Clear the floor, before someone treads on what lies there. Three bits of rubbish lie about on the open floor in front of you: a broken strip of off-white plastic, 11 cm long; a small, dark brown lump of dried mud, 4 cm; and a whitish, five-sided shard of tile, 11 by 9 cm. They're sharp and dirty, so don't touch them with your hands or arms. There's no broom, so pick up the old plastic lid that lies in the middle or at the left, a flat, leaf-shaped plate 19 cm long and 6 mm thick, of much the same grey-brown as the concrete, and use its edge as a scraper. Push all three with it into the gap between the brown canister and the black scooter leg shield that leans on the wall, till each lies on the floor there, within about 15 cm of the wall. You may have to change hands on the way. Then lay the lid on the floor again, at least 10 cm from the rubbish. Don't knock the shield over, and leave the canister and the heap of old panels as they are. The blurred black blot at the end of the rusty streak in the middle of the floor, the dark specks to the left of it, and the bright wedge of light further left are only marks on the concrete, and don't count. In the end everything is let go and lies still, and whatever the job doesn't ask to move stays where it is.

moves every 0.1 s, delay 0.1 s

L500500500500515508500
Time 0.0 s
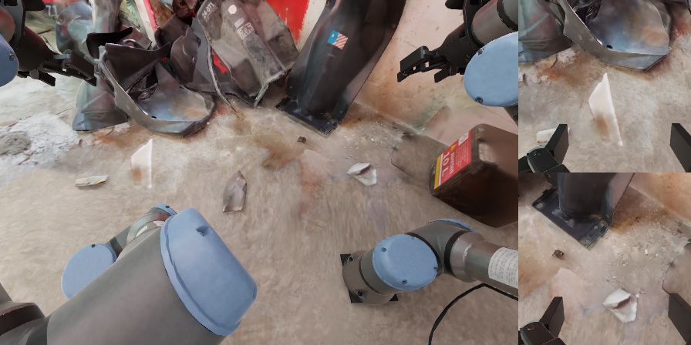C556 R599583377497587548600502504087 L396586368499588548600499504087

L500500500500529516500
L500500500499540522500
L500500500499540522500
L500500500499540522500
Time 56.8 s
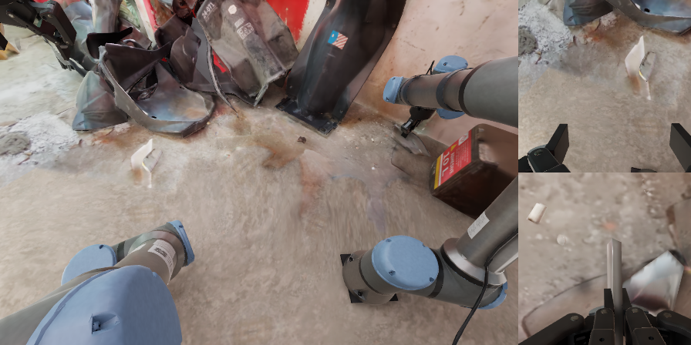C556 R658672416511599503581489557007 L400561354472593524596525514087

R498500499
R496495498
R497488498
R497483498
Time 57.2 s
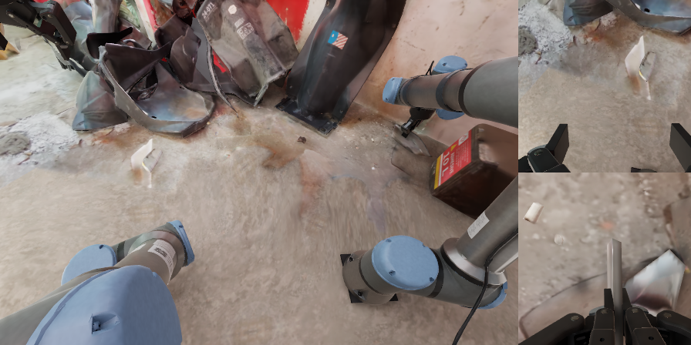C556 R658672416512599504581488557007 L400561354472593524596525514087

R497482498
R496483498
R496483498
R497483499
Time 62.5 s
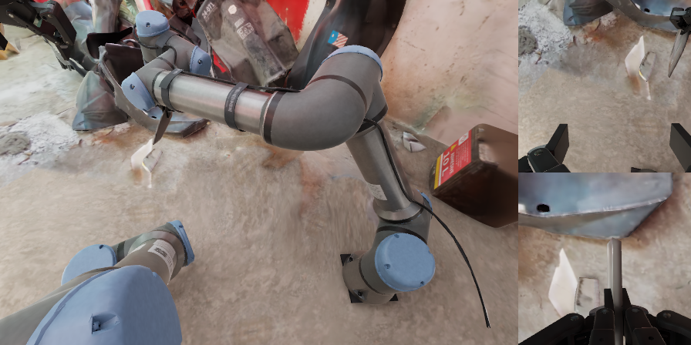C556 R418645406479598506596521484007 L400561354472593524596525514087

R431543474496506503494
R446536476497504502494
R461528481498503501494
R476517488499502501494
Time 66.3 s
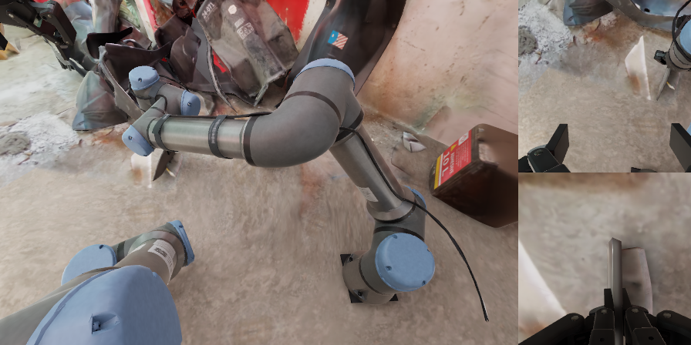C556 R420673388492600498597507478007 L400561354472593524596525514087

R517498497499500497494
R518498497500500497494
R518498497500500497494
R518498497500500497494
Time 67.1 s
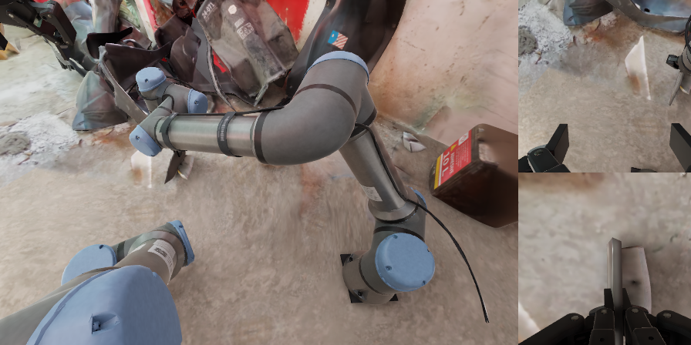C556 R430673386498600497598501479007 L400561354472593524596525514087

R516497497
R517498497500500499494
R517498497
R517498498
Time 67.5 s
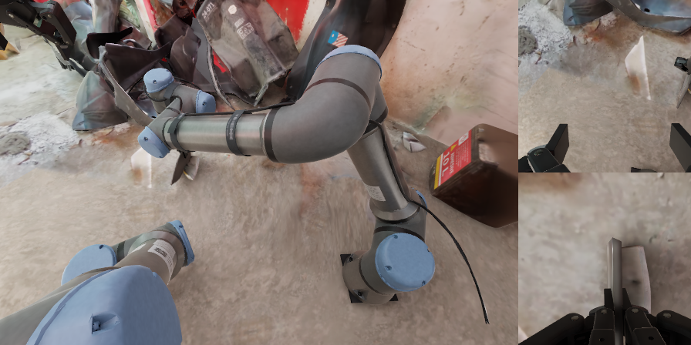C556 R436673384499600497598500480007 L400561354472593524596525514087

R517498498500499500494
R511498499
R511498499
R513498498
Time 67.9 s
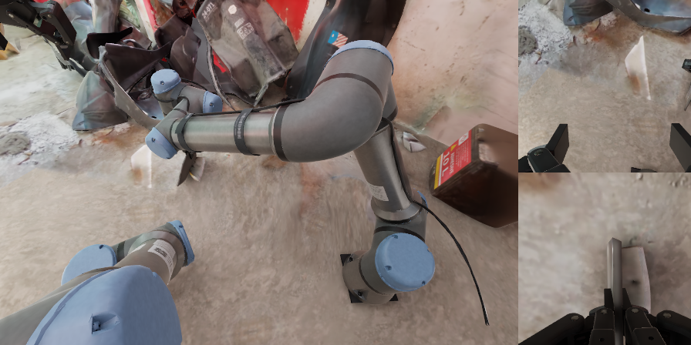C556 R441673383500600497598500481007 L400561354472593524596525514087

R517498497
R517498497500499500494
R517498498
R517498498
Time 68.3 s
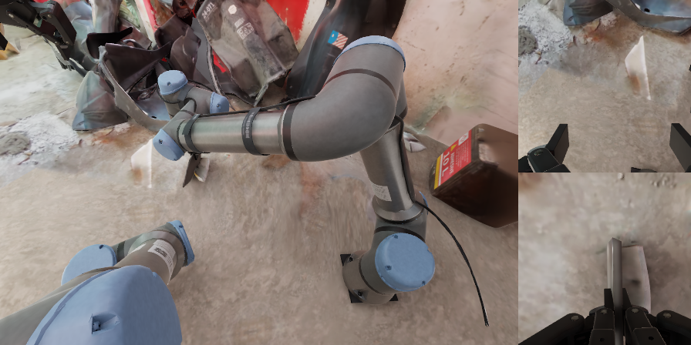C556 R446673382500600496598500481007 L400561354472593524596525514087

R517498498
R516498497500499500494
R511498499
R511499499
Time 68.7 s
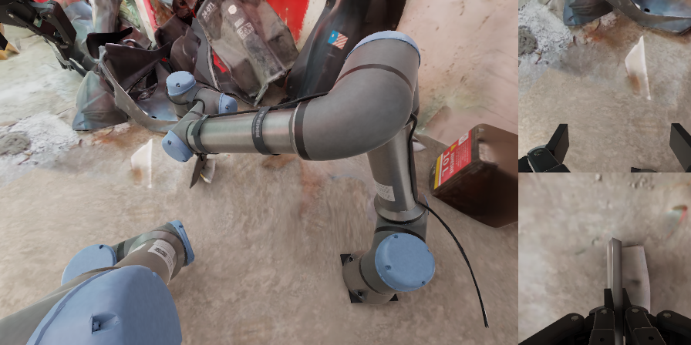C556 R452673381500600496598499482007 L400561354472593524596525514087

R513499499
R517499497500499500494
R517498498
R517498498
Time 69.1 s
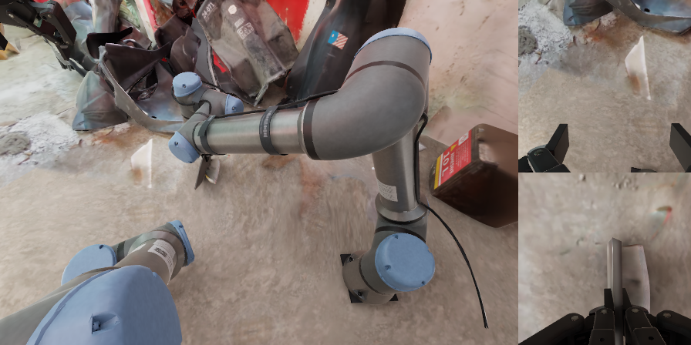C556 R457673380500600496599499483007 L400561354472593524596525514087

R517498498500499501494
R517498497
R517498497
R511498499
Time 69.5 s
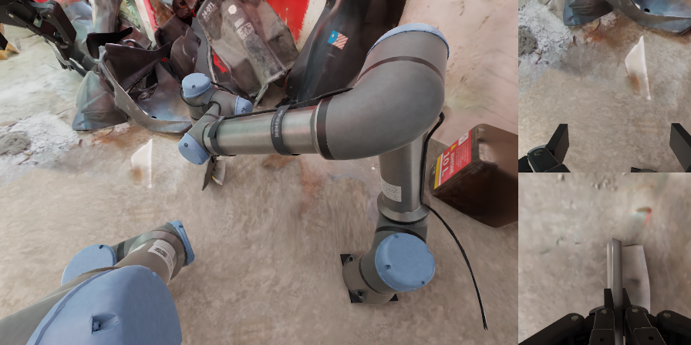C556 R463673379500600496599500484007 L400561354472593524596525514087

R511499499500499500494
R513499499
R517499498500498500494
R517498498
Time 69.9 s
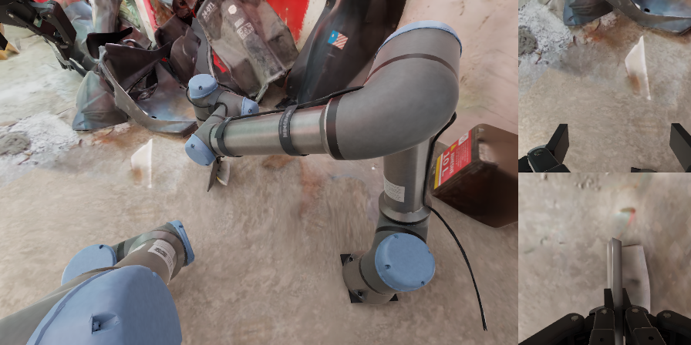C556 R467673379500600496599500485007 L400561354472593524596525514087

R517499498
R517498498501499500494
R517499498
R517498498500498500494
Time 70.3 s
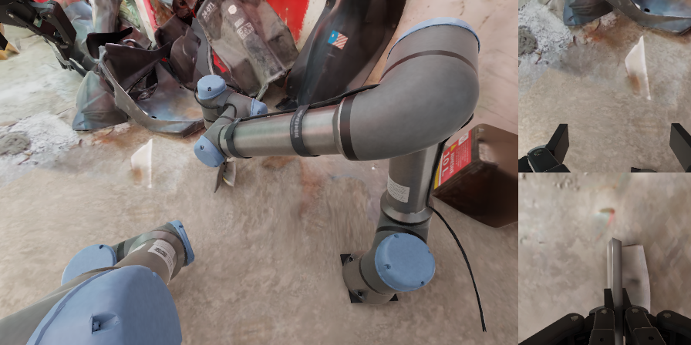C556 R473673378500600496599500487007 L400561354472593524596525514087

R512499499
R511498499
R513499499
R517499499501499500494
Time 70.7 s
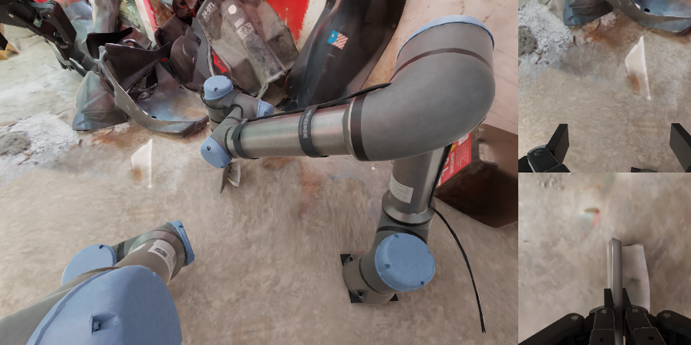C556 R477673377500600496599500488007 L400561354472593524596525514087

R518499499
R518499499500498500494
R517499499
R517499498500498500494
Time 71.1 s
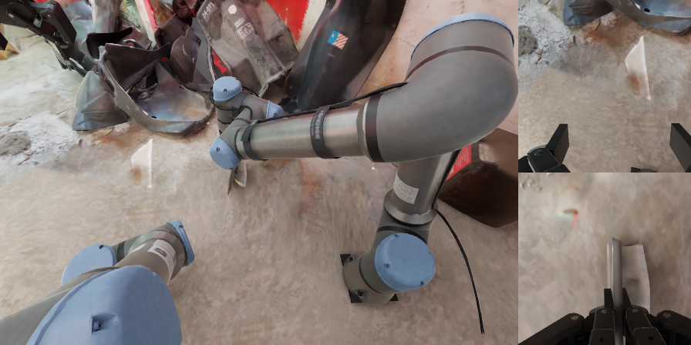C556 R484673377500600496600499490007 L400561354472593524596525514087

R517499498
R512498499
R511499500500499501494
R513499499
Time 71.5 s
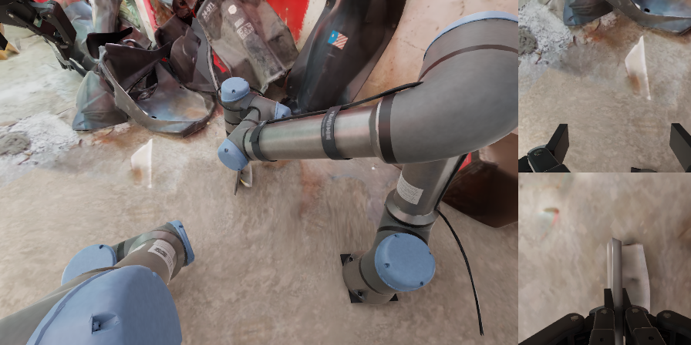C556 R488672376500600496600499492007 L400561354472593524596525514087

R517499499500498500494
R517499499
R518499499500498500494
R518499499
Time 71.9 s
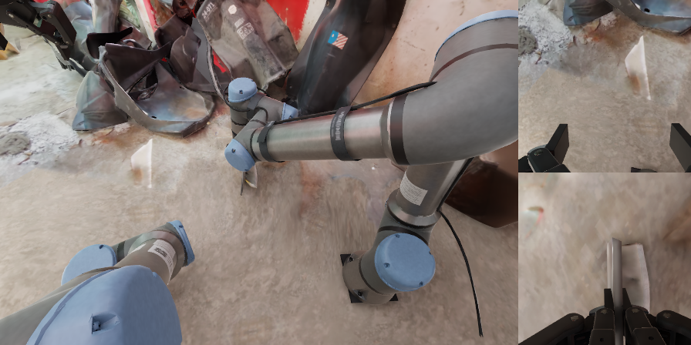C556 R494672375500600496600500494007 L400561354472593524596525514087

R517499499500498500494
R517499499
R512499499
R512499500500499500494
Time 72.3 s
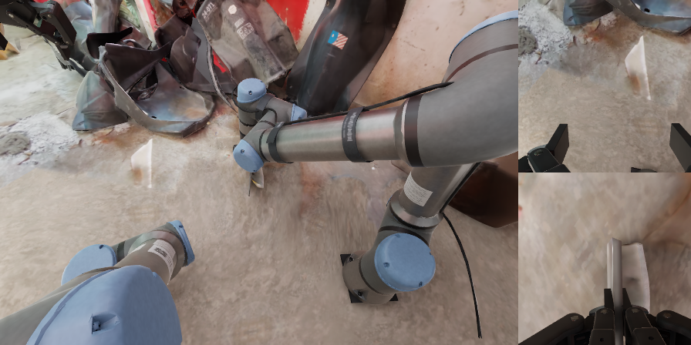C556 R500672375500600496600499496007 L400561354472593524596525514087

R513499500500498500494
R518499500
R517499500501498501494
R517499500
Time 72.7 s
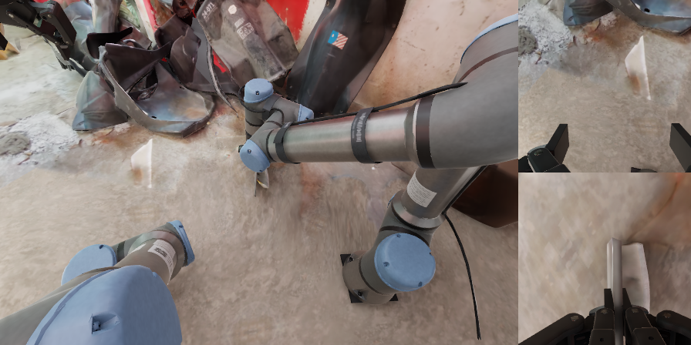C556 R504672375500600496600499497007 L400561354472593524596525514087

R517499500500498500494
R518499500500498500494
R518500499
R512500499
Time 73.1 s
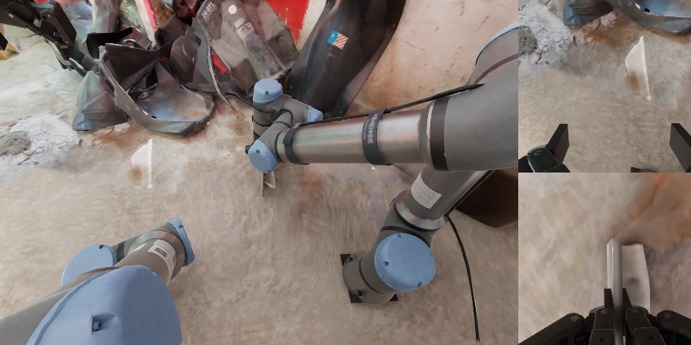C556 R510672375500600496600500500007 L400561354472593524596525514087

R511499500500499500494
R513499501500498500494
R518499500500497500494
R518500500
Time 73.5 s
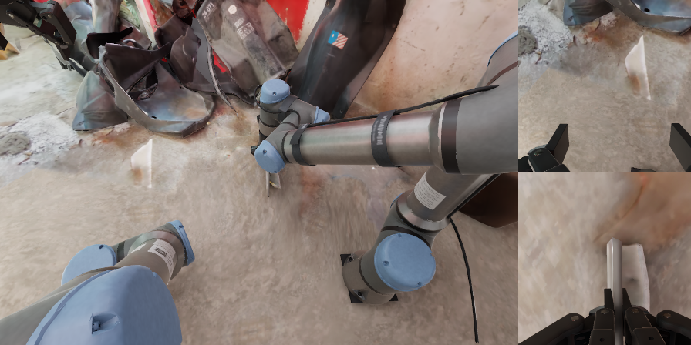C556 R515672375500600496600500502007 L400561354472593524596525514087

R517499500500498500494
R517499501500498500494
R518499500
R518500500500498500494
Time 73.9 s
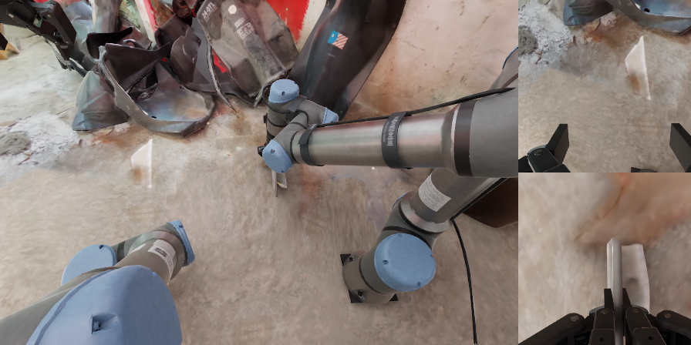C556 R521672375500600496600500505007 L400561354472593524596525514087

R512500500
R511499501500498500494
R513499501500498500494
R518499501500497500494
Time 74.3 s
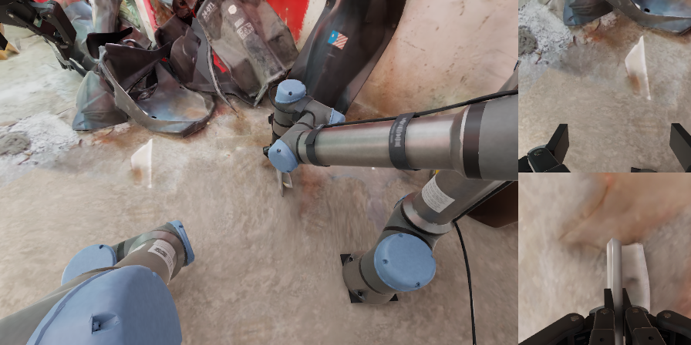C556 R525672375500600496600500507007 L400561354472593524596525514087

R518500501
R517500501500497500494
R517500501
R518499501501497500494
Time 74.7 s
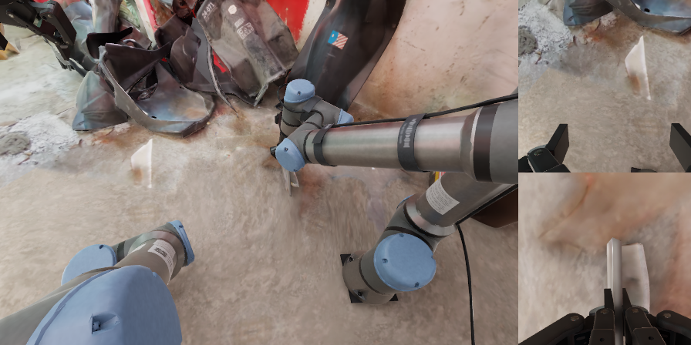C556 R531672375500600496599500510007 L400561354472593524596525514087

R518499501
R512499501
R511500501500498500494
R513500502
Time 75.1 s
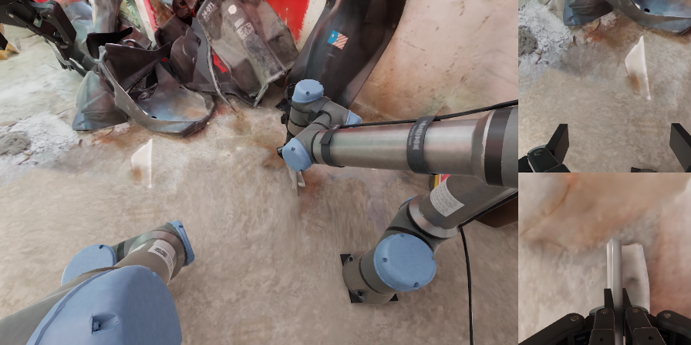C556 R537672375500600497599500513007 L400561354472593524596525514087

R518500502500497500494
R518499502500497500494
R518499502500497500494
R517500502500497500494
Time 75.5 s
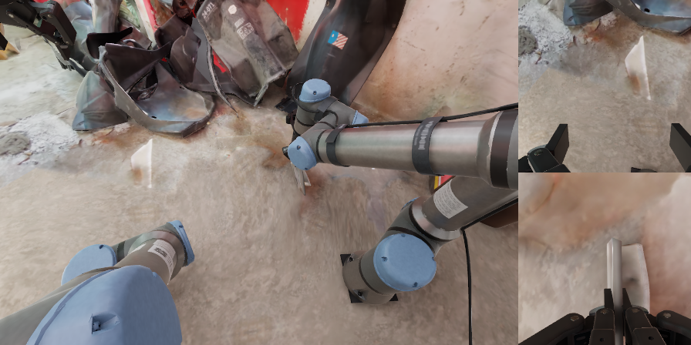C556 R542672376500600497599500516007 L400561354472593524596525514087

R517500502
R515500502500497500494
R512499502
R506500500
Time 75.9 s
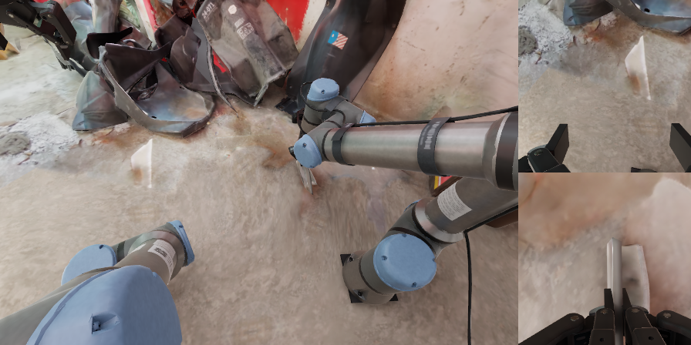C556 R547672377500600496598500519007 L400561354472593524596525514087

R500500499
R496495496
R493490495
R492486494
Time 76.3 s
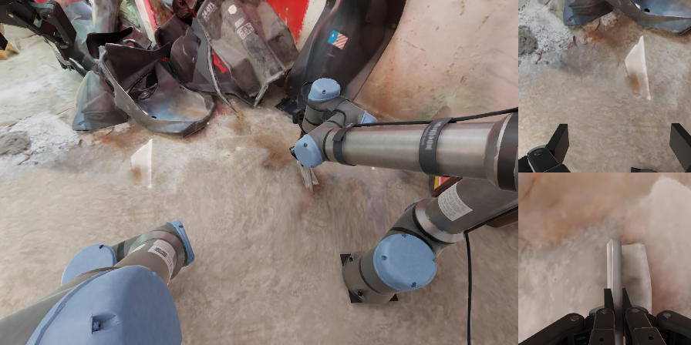C556 R547672376500600496598500520007 L400561354472593524596525514087

R492486494
R492486494
R492486494
R494490496
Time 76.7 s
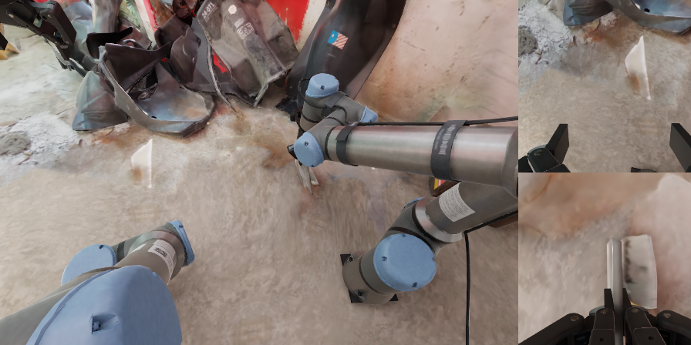C556 R544667374501600496598500520007 L400561354472593524596525514087

R497494497
R499498499
hold
hold
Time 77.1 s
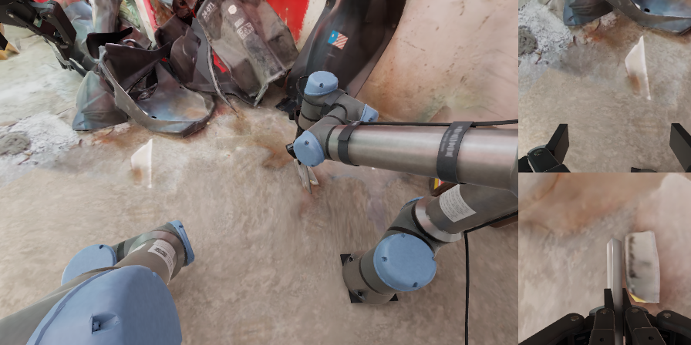C556 R543665373500600496598500520007 L400561354472593524596525514087

hold
R499504503500499500494
R499510506500497500494
R498515508500496500494
R499515508500496500494
R499516507500496499494
R500513506500497499494
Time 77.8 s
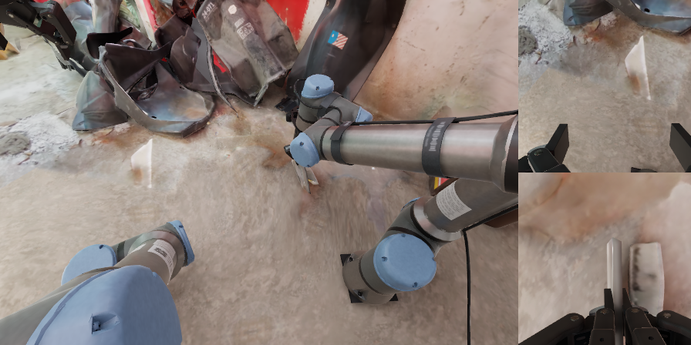C556 R542669376500600497597500525007 L400561354472593524596525514087

R507508505
R513503505
R517501505
R517500505
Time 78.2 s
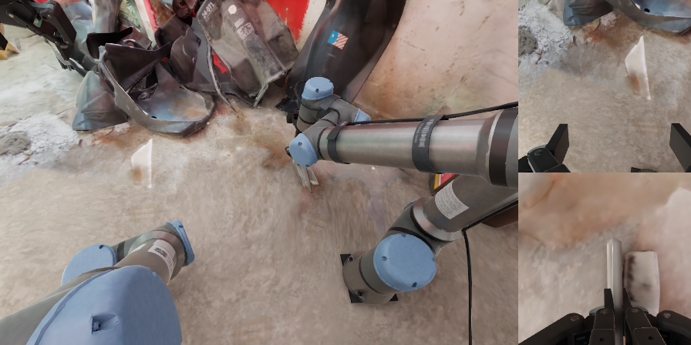C556 R545672378501600496596500527007 L400561354472593524596525514087

R517500504
R518501504
R517501504500499500494
R516501504
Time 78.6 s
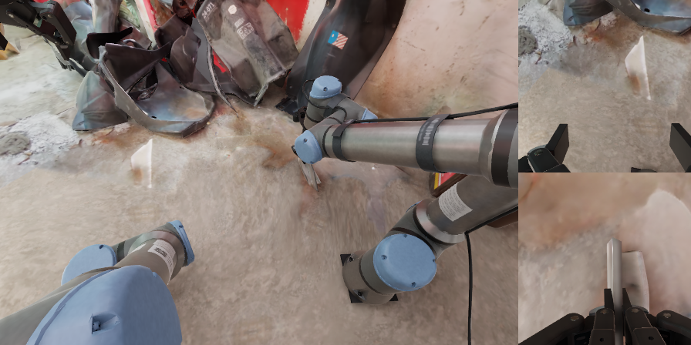C556 R550672380501600497596500527007 L400561354472593524596525514087

R516500504
R517500504
R518500504
R517501504
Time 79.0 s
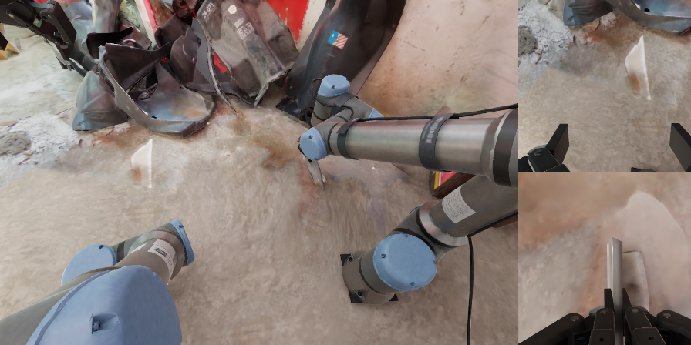C556 R556672381501600497596500527007 L400561354472593524596525514087

R517501504500499500494
R517501504
R518501504
R516501504
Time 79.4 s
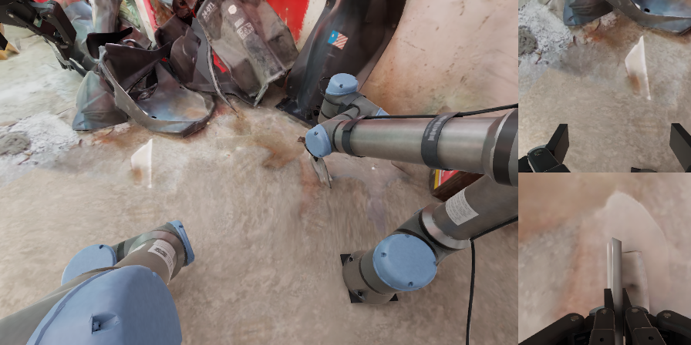C556 R562672383501600497596500528007 L400561354472593524596525514087

R516500504500499500494
R516500505
R517500505500498499494
R517501505
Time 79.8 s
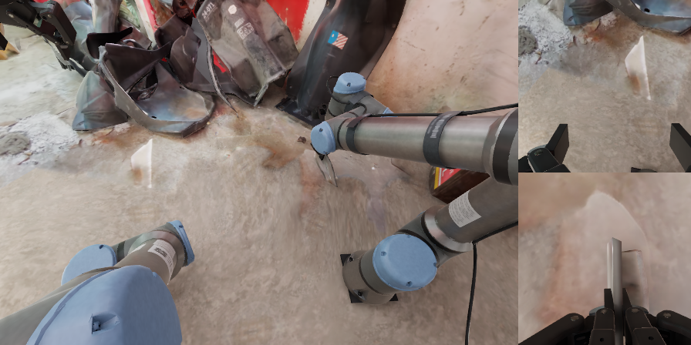C556 R567672384501600497596500529007 L400561354472593524596525514087

R517501504
R517501505500499500494
R517500505
R516501505500498500494
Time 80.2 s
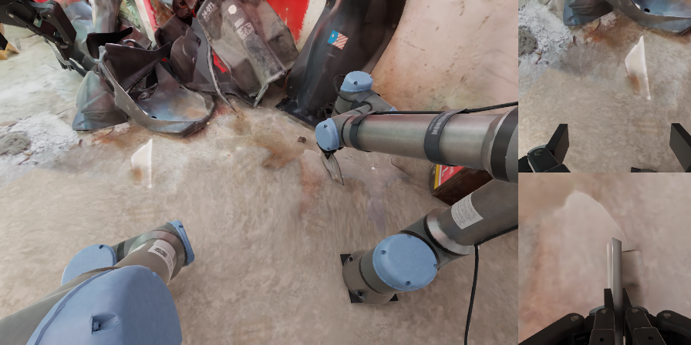C556 R573672386501600497595500531007 L400561354472593524596525514087

R515501505
R515501505500498500494
R517500506500498500494
R517500506500497500494
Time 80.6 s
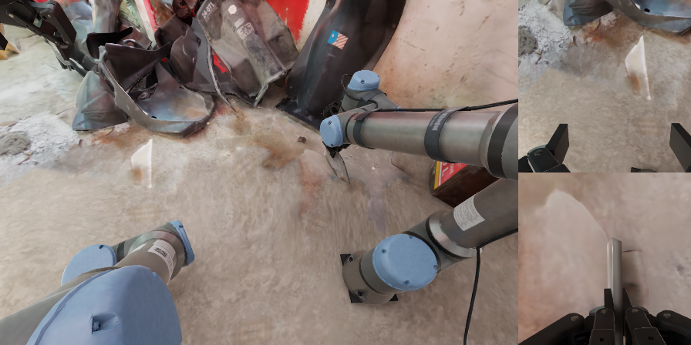C556 R578672388501600497594500533007 L400561354472593524596525514087

R517501506
R516501505500497500494
R517501505
R516500505500497500494
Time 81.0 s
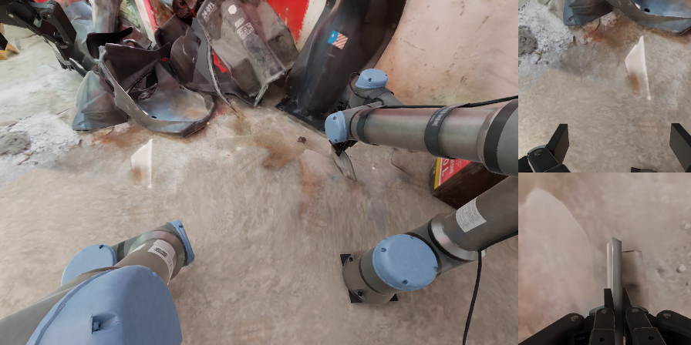C556 R584672390501600497593500536007 L400561354472593524596525514087

R516501505500498499494
R515501506500496499494
R516501506500496500494
R516500506500496500494
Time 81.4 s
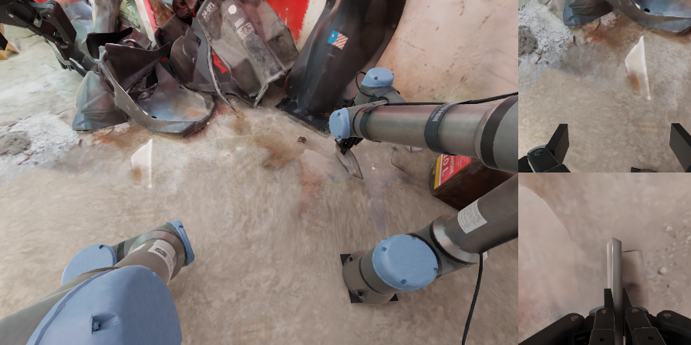C556 R589672392502600497592500540007 L400561354472593524596525514087

R516500506500496500494
R516501506500496500494
R517501506499496500494
R515501505499497500494
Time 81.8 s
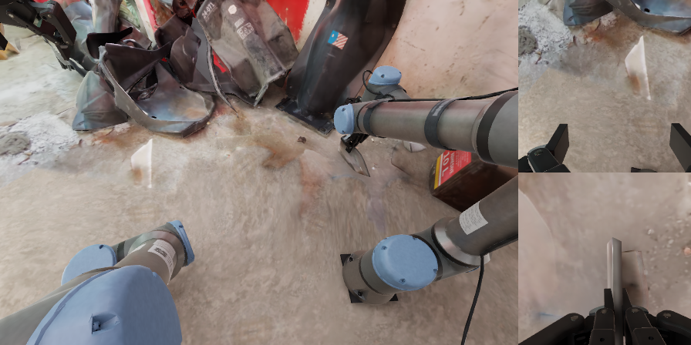C556 R595672394501600497590500545007 L400561354472593524596525514087

R515501506500496500494
R515501507500495500494
R516501508500494500494
R515500508500494499494
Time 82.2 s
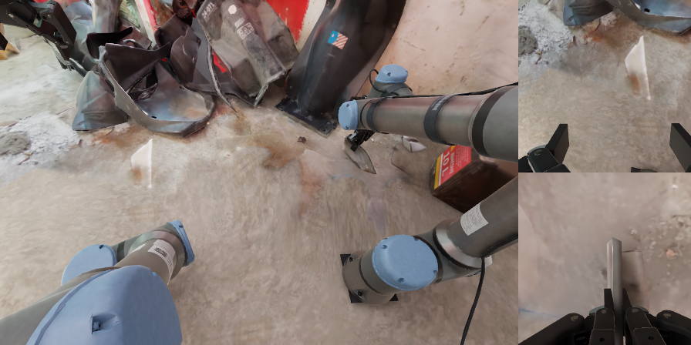C556 R600672396501600497587500549007 L400561354472593524596525514087

R516501507500495499494
R516500508500495500494
R516501507500495500494
R513501506500495500494
